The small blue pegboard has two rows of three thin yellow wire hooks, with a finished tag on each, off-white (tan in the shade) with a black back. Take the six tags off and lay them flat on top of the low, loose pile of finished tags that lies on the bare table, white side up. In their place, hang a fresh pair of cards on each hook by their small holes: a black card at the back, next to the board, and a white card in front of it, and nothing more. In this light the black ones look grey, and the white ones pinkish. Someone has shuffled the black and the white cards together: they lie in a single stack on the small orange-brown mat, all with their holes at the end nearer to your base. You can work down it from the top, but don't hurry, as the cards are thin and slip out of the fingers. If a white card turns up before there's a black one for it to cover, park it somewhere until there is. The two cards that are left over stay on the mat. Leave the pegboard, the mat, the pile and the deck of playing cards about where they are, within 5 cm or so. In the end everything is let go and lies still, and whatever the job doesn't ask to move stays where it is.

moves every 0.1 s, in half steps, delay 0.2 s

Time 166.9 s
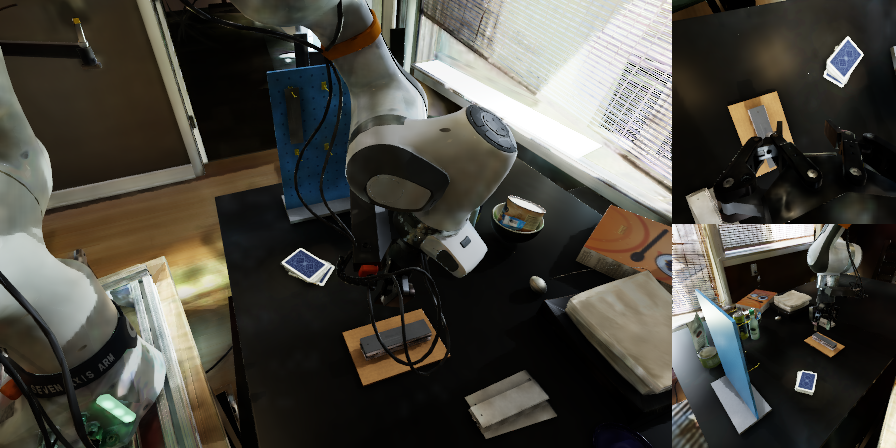C540 R515626361474595518496480598062e452477335

R504558448481468465500
R495540465488476476500
R492538472491480480500
R496534475492482485500
R496532477492484487500
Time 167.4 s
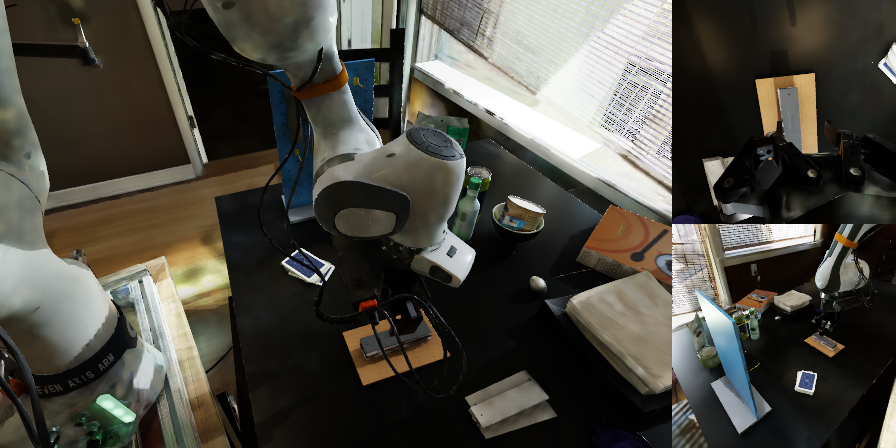C540 R519636352493600504476494597062e455479338

R491532482493490493500
R488530488496494497500
R487528492
R489526492
R491522494
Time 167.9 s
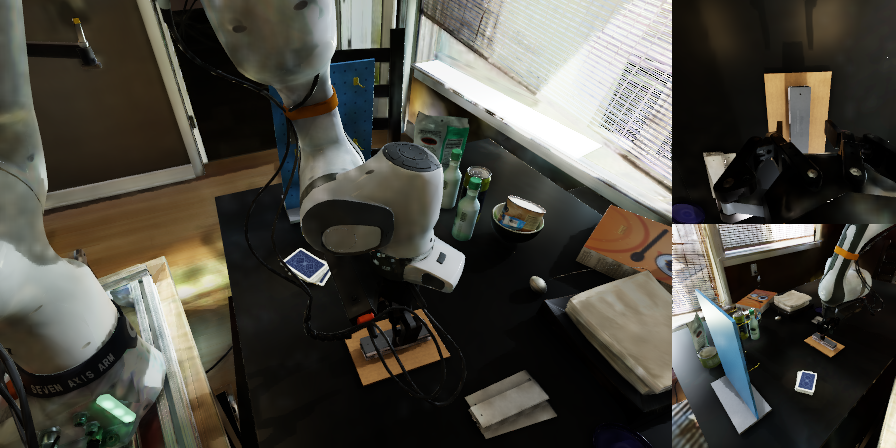C540 R520641350500600500470500595062e458481340

R492520497
R494522499
R494520501
R494516501
R494510501
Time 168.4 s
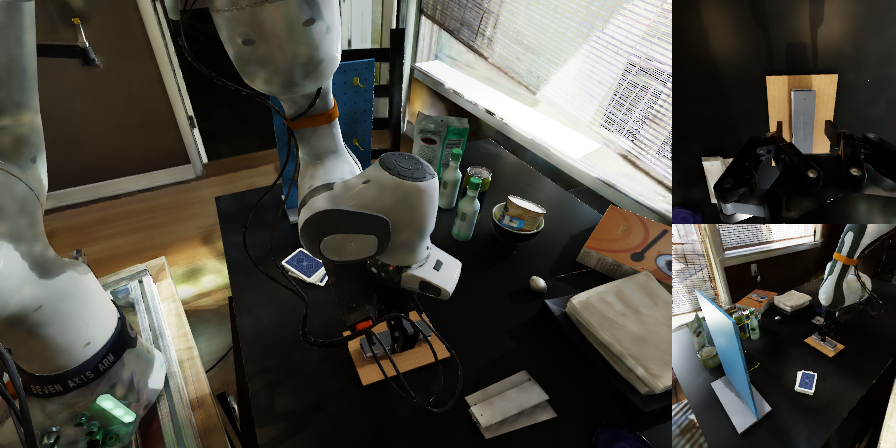C540 R519644349500600499469501595062e460483341

R496506499
R496504499
R496504499
R496502499
R496502501
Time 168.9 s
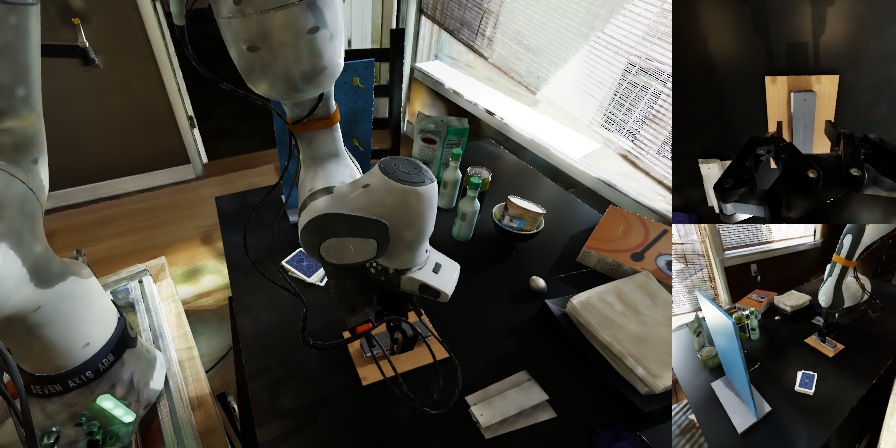C540 R519646349500600499469501595062e461484341

hold
hold
hold
hold
hold
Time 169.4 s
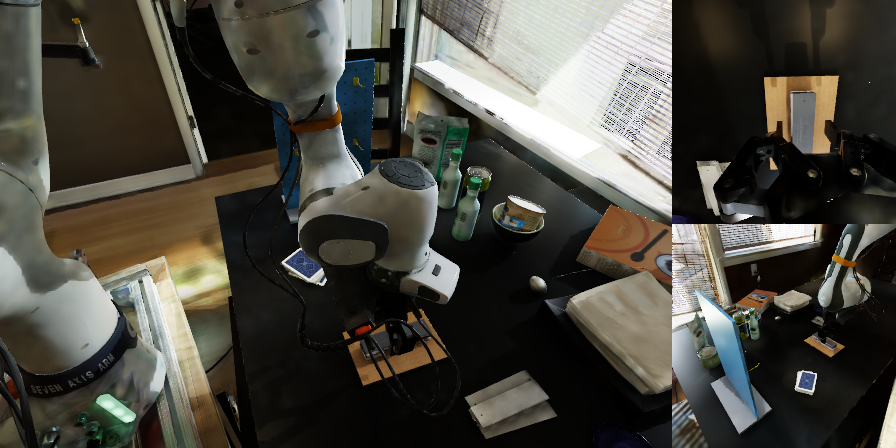C540 R519646349499600500469500595062e462484341

R498500498500500500474
R498500498500500500474
R498500498500500500477
R498500498500500500486
R498500498500500500495
hold
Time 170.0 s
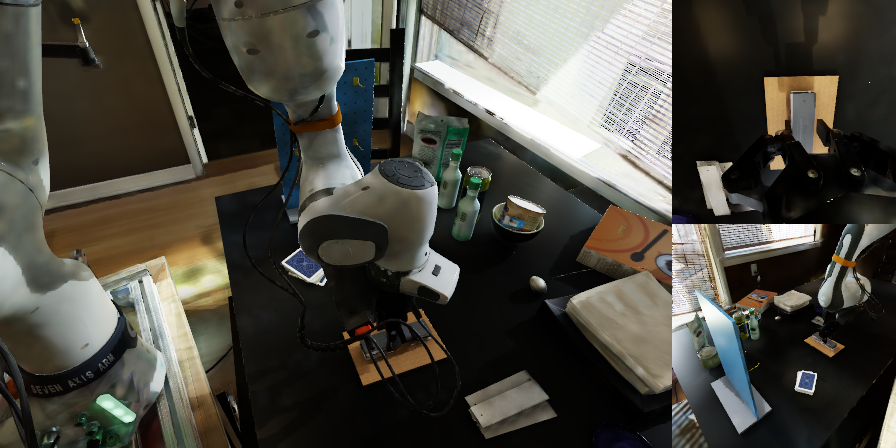C540 R519646349499600500469500595038e462484341

hold
hold
hold
R500498500
R500496502
R500498502
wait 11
R500496500
R500498500
hold
hold
hold
hold
hold
hold
hold
hold
hold
hold
R500500500500500500490
R500500500500500500490
R500500500500500500492
R500500500500500500495
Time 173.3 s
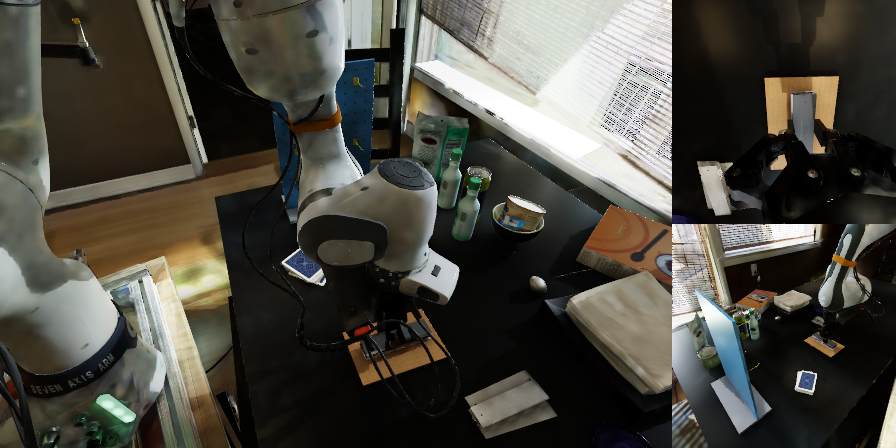C540 R518646349499600500469500595032e461484341

R500500500500500500495
R500500500500500500495
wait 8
R500496500500500500469
R500490500
R500478500
R498466500
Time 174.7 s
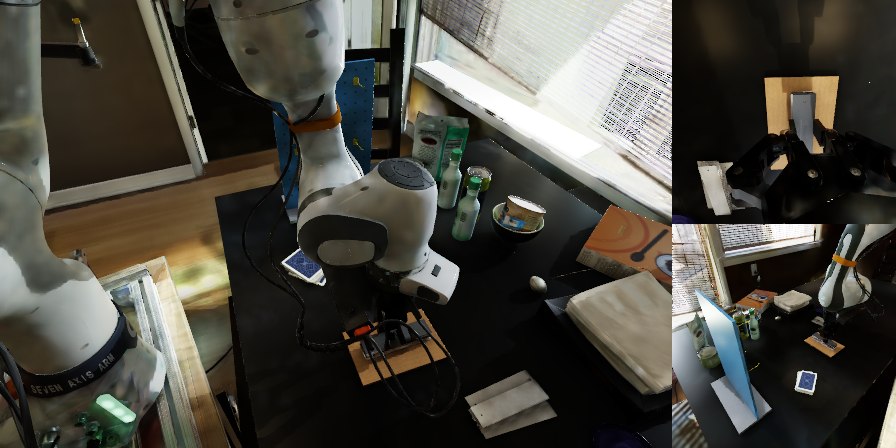C540 R518646349500600500469500595031e461484340

R495456507503506507490
R492448515506510515490
R487444528510520524490
R489440541515526533490
R494440552519532535490
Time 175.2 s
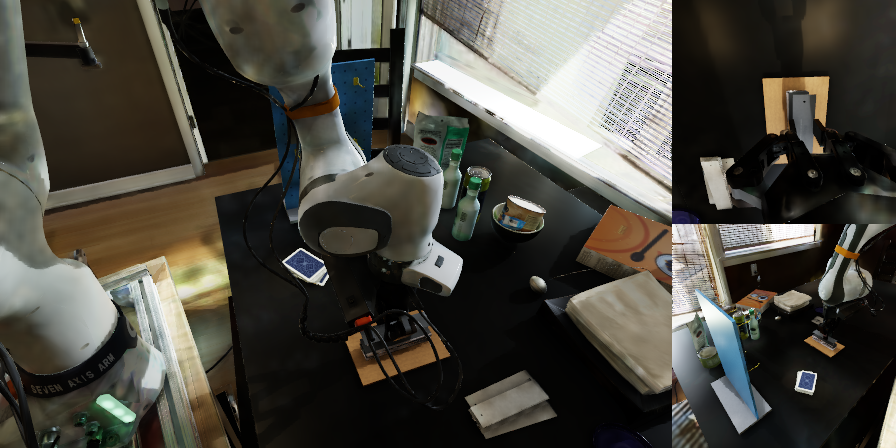C540 R517640351496600502471497596030e457481339

R497440560518534537490
R495442570518534539490
R492442576518534539490
R491444584518534539490
R490444586518534539490
